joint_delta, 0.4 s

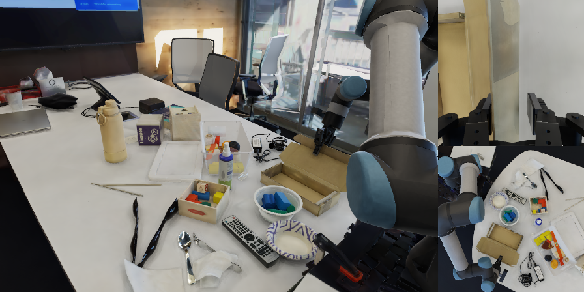R joints -238 -39 80 -108 -75 -58, 498 -426 103, 2 46 -89, -5 -89 -46, 30. Camera 34 550 618, 65 -61 -45, -67 -74 3

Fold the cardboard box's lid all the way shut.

R455702180967614336489
